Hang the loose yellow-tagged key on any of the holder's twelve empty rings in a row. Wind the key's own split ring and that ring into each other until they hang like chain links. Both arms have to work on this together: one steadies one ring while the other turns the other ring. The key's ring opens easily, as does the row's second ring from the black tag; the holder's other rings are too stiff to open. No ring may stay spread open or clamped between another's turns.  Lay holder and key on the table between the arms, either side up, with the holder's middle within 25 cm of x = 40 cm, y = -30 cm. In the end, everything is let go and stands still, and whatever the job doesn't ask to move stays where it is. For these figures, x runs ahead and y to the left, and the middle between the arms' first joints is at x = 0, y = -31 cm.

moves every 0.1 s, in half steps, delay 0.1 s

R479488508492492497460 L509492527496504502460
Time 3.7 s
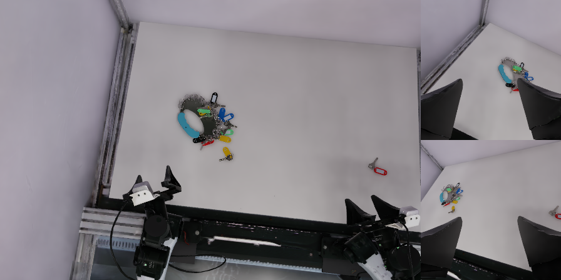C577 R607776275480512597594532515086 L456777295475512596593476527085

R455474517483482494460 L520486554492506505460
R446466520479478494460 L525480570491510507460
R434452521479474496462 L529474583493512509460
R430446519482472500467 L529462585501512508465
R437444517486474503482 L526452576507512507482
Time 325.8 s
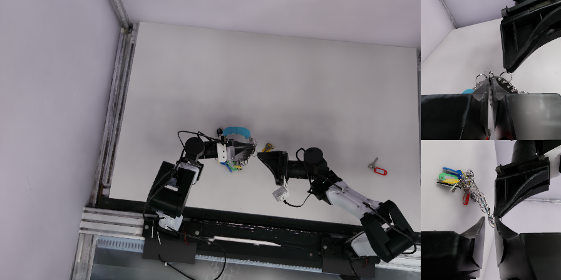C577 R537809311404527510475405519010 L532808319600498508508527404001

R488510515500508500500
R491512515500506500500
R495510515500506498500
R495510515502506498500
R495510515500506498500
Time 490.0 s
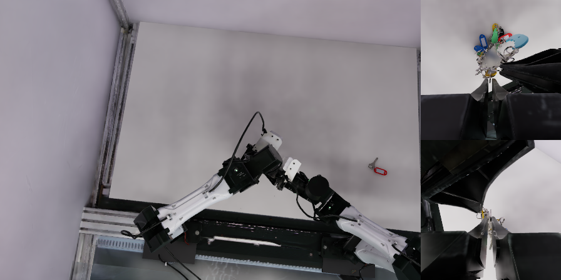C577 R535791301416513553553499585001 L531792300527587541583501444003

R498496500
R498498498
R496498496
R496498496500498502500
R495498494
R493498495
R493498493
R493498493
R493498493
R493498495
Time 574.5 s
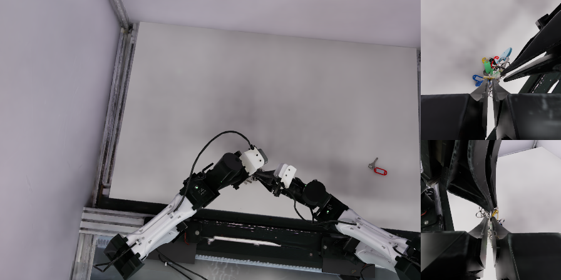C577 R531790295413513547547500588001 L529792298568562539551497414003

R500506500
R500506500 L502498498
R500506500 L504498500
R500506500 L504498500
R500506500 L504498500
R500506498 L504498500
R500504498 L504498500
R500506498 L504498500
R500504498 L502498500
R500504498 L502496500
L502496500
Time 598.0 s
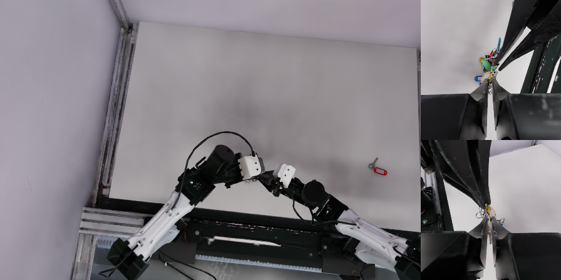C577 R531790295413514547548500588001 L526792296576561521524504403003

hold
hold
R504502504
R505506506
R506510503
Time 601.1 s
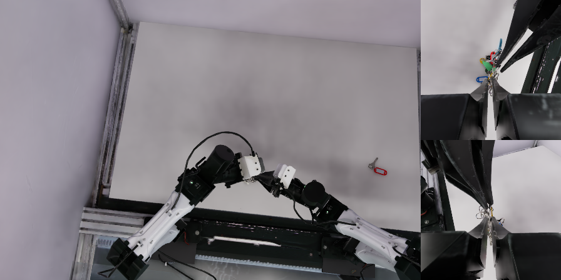C577 R531790295413513547547501588001 L527792296576561522524504403003

L494500499498484498497
L492504499496478500497
L492508499496472500497
L490516499494468503497
L488524501492464503497
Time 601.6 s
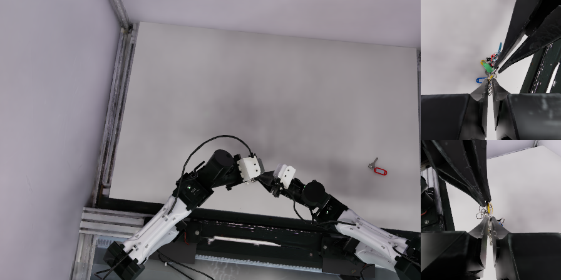C577 R531790295413513547547501588001 L527788294576558528531505405003

L486526503490460505497
L489526507490458503497
L489524507492458503497
L489524507492460503497
L489524507492462505497
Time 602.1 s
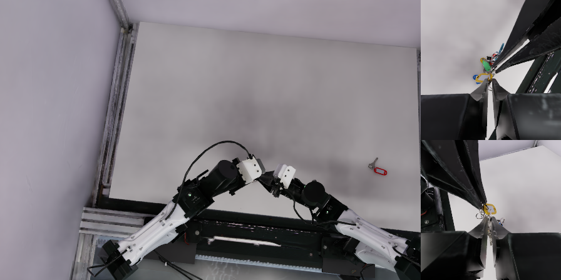C577 R531790295413513547547501588001 L527789293571559539547502412003

L489522509494464505497
L489522509494468505497
L489522509496474504497
L487522509496480504497
L489522509496486504497
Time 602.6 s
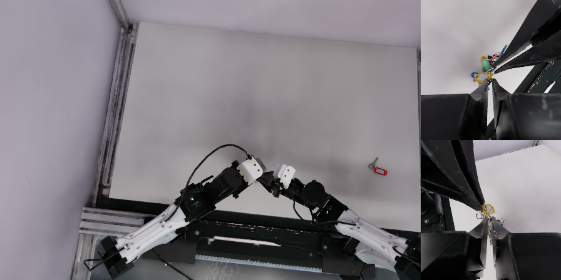C577 R531791295413514547547501588001 L527789293566559546557500418003

L489522509497488506497
L491522507499490506497
L490522505499492506497
L494518503498496504497
L498510502
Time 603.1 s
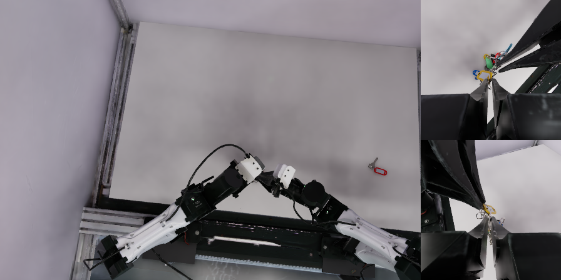C577 R531791295413514547547501588001 L526791294563560549561501421003

hold
hold
hold
hold
hold
hold
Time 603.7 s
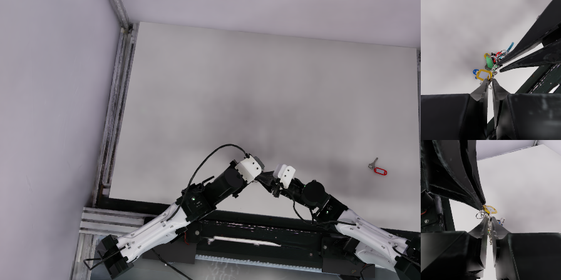C577 R531791295413514547547501588001 L526792294562561549561501421003

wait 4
L502500500
hold
L504500500
hold
L504498500
hold
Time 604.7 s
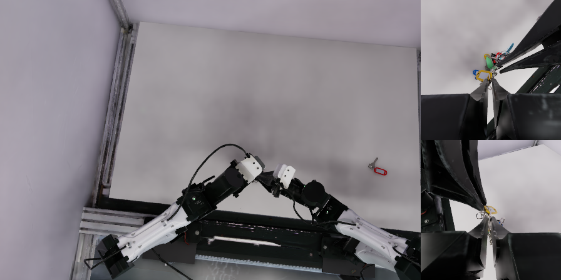C577 R531791295413514547547501588001 L526792294562561549561501421003

hold
hold
hold
hold
hold
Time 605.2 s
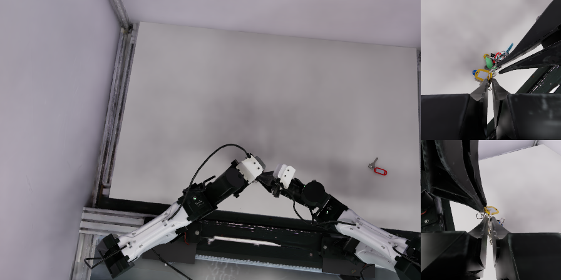C577 R531791295413514547547501588001 L527792294563561549561501421003

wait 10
L500496502
L500496502
L500494502
L502496502
L502496502
hold
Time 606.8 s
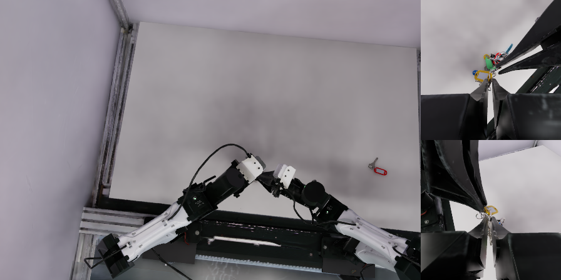C577 R531790295413513547547501588001 L527791294562561549561501421003

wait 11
R500500498
hold
R498500496
hold
hold
hold
hold
hold
hold
hold
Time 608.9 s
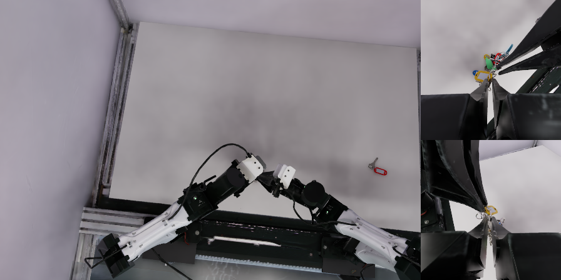C577 R531790295413513547548500588001 L527791294562561549561501421003

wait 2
R500500496500498498500
R498500496
R497500494
R497500494500496500500
R498500496
R498500496
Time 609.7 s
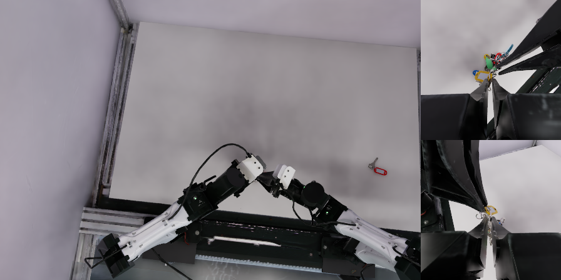C577 R531790295413514547548500588001 L527791294562561549561501421003

R498500496
R498500496
R498500496
R498500496
R498500496
R498500496
R498500496
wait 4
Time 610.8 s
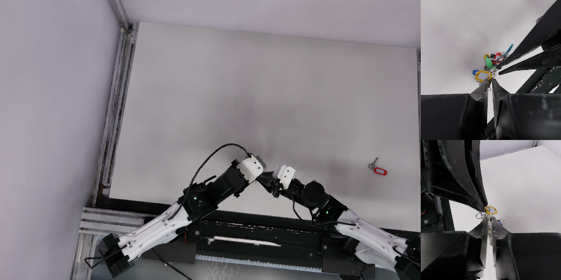C577 R531790295413514547547500588001 L527792294562561549561501421003

hold
hold
L500498500498498500497
L500498500
L502498500498496498497
L502498502
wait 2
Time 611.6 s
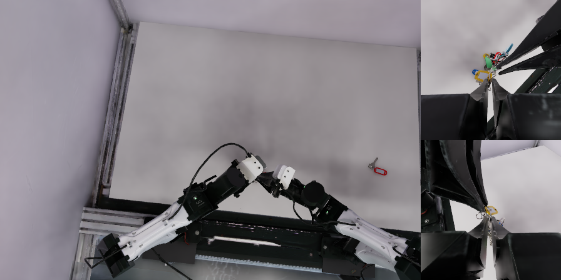C577 R531790294412514546547500589001 L527792294562562549562500421003

hold
hold
hold
hold
hold
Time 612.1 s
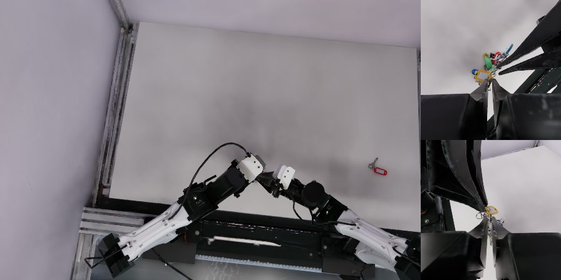C577 R531790294412514546547500588001 L527792294562562549563499422003

hold
L502498500500500498497
L502498500498498496497
hold
hold
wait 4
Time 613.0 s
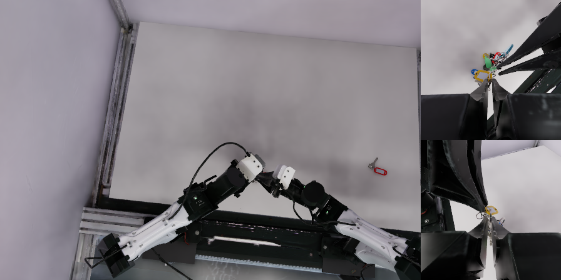C577 R531790294412514546547500588001 L527792294561562549564498423003

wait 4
R498500498
R498500496
R498500496
R498500496
R498500496
R498500496
R498500496
R498500496
R498500496
R498498496
R498498496
R498498496
hold
R498500496
hold
R498500496
R497500494
R497500492
R495500492500496500500
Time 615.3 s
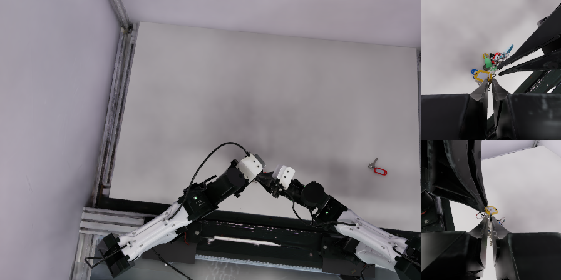C577 R531790294413514547547500588001 L527792294561562549564498423003

R495500492
R495498492
R495498492
R495498492
R495500492
R497500492
R497498492
R495498492
R495500492
R497498492
R497500492
R497498492
R495500492
R495500490
R493498489
R493498487
R493500487
R493498489
R493500489500494500500
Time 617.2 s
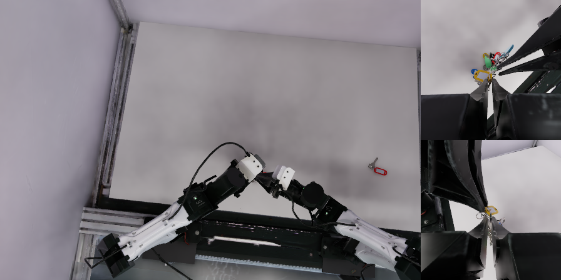C577 R531790294413514547548499588001 L527792294561562549564498423003

R493498489500494500500
R493498489500494500500
R495498488500494500500
R493498489500494500500
R493498489500494500500
R495500488500494500500
R495500488500494500500
R493498489500494500500
R493498489500494500500
R495500488500494500500 L504500500500500498497
R495500488500494500500 L504498500498498496497
R493500489500494500500 L504498500
R493498489500494500500 L504498500495496494497
R495498488500494500500 L504498500498498496497
R495498488500494500500 L504498500
R493498489500494500500 L504498500
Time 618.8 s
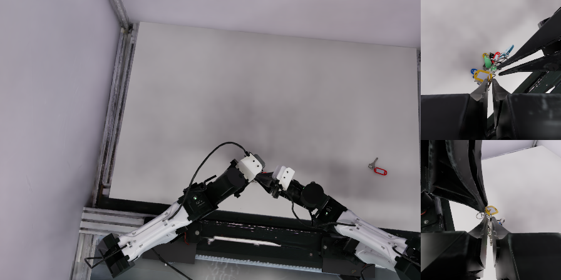C577 R531790294413514547548499588001 L527792294561562549564497423003

R493498489500494500500 L504498500
R495498488500494500500 L504498500
R495498488500494500500 L504498500
R495498488500494500500 L504498500
R495498488500494500500 L504498500
R495498488500494500500 L504498500
R495498488500494500500 L504498500
R495498488500494500500 L504498500
R495498488500494500500 L504498500
R493498489500494500500 L504498500498498496497
R495498488500494500500 L504498500498498496497
R495498488500494500500 L504498500495498494497
R495498488500494500500 L504498500495496494497
R495498488500494500500 L504498500495498494497
R495498488500494500500 L506498497
R495498488500494500500 L506498497
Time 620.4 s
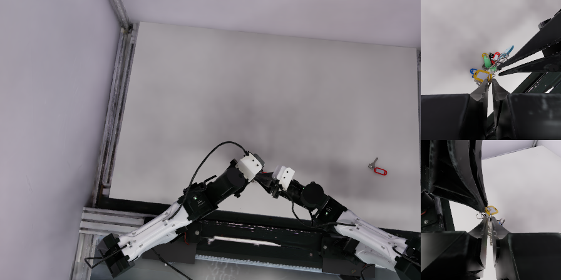C577 R530790294413514547548499588001 L527792294561562549565496424003

R495498488500494500500 L506498497
R495498488500494500500 L506498497
R495498488500494500500 L506498497
R495498488500494500500 L506498497
R495498488500494500500 L506498497
R495498488500494500500 L506498497
R495498488500494500500 L506498497
R495498488500494500500 L506498497
R495498488500494500500 L506498497
R495498492 L506498497
R497498494 L506498497
R498498496500496500500 L506498497
R500498498 L506498497
R502498502 L506498497
R502498504500498500500 L506498497
R505498506 L506498497500502498497
R507498507500500500500 L506498497502504500497
R505498508 L504498500504506502497
R505498508 L502498502506506503497
R505498508 L502498504508508503497
R507498507 L502500502509510505497
R505498508 L500500504509508505497
R505498506 L500500502506506503497
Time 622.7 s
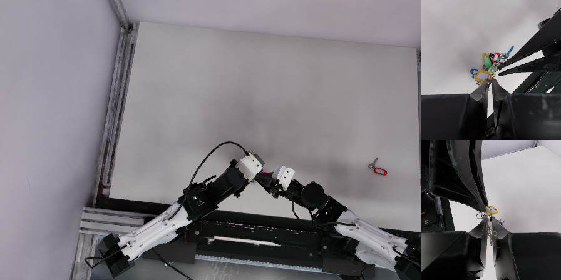C577 R531790294413514547547500588001 L527791294561562549564497423003

R505498506 L500500502504506504497
R503498506 L500502502504504504497
R502498504 L500502500504504504497
R502498504
R502498504
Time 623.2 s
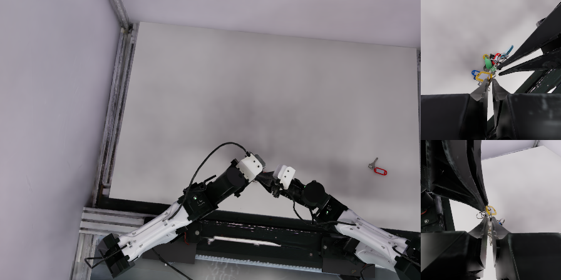C577 R531790295412513546547500588001 L527791294562561549563499422003

hold
R502498504 L498504498
R502498504 L498504498
R503498506 L494510497
R503498506 L494510497
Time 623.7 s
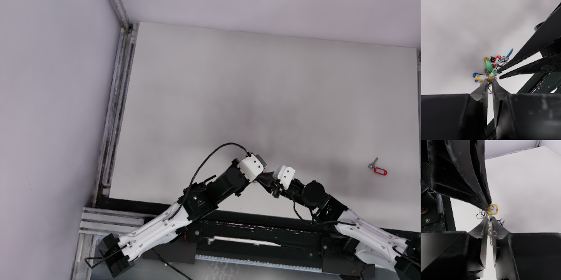C577 R531790294412513545546500589001 L528790295563559550562500422003

R503500506 L494510497
R503498506 L494510497
R503500506 L494510497
R503498506 L494510497
R503500506 L494510497
R502498504 L494510497
R502500504 L494510497
R502500504 L494510497
R502500504 L494510497
R502498504 L494508497
L496508496
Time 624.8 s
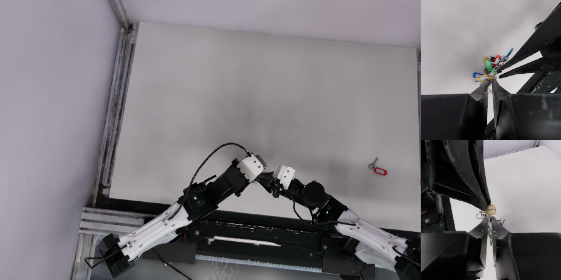C577 R531791294412514546546500589001 L527790295563560550562500422003

L496508498
L496506498
L498504498
hold
hold
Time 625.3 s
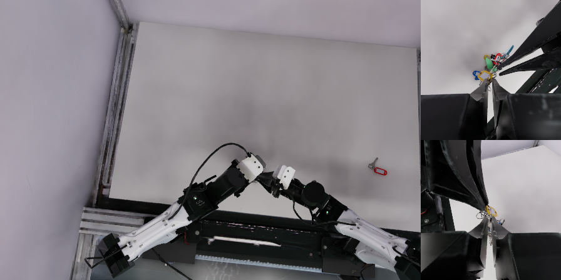C577 R531791295413514546547500588001 L527791294562561549562500422003

hold
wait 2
L498496502
L496494500
L494486499
L492476497
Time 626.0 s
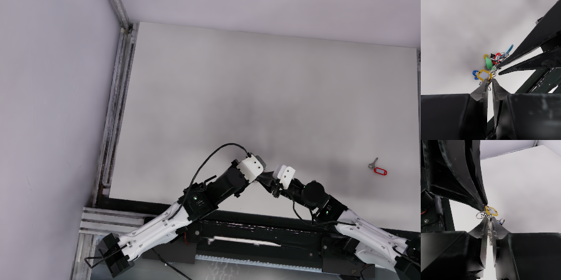C577 R531791295413514546547500588001 L527791294562561549562500422003

L490460497
L490444497
L492426497504502496497
L491422495504502496497
L489428491
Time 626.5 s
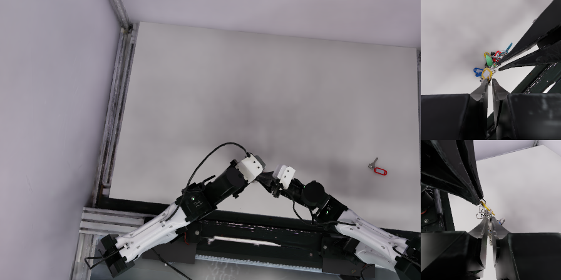C577 R531791295413514546547500588001 L525785293561562549562500421003

L487436489
L489456493
R500498500500506500500 L489462493
R500498500500510500500 L489464493
R500500500500512500500 L491466493
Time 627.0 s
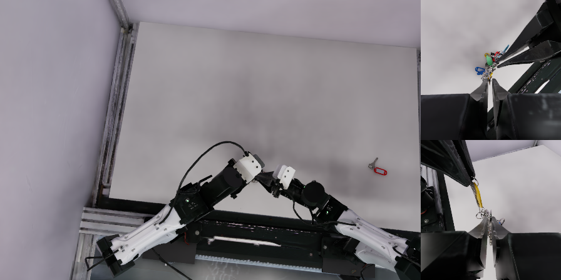C577 R531790295413514547547500588001 L523779292561562548562500421003

R498500500500516500500 L493464495
R500500502498522500500 L493468495
R500500502498528502500 L494470497506500495497
R502502504498534502500 L496472498506500495497
R505500506498538502500 L498472500506500495497
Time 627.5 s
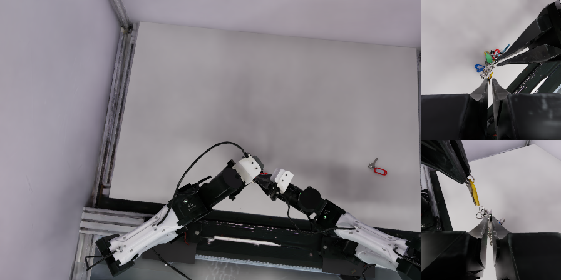C577 R530790293418514556556498583001 L523777290561564547561500421003

R507500509496542502500 L498472500506500495497
R507500513496544502500 L498472502505498493497
R506502516496546502500 L498472502505498493497
R506508516496548502500 L498474504505498493497
R505516514496550500500 L498480502506498495497
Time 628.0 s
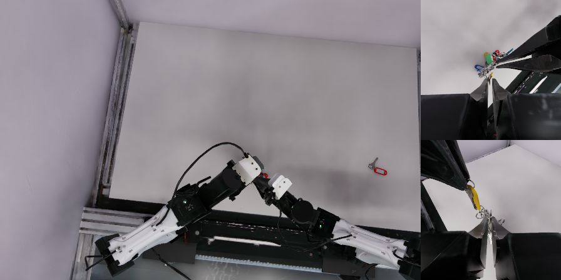C577 R529788292430513570570498571001 L522776290562563548561500421003

R507518513496550498500 L498490502
R509516513496550500500
R511516513498550500500
R513518513498548498500
R513520511498546498500
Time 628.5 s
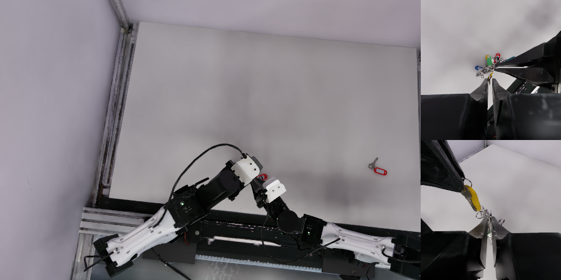C577 R528788293450512586586499550001 L522773290562561549561501421003

R515520509498546496500
R515520507498542496500
R515522505498540496500
R515526505497536494500
R515528505497534494500
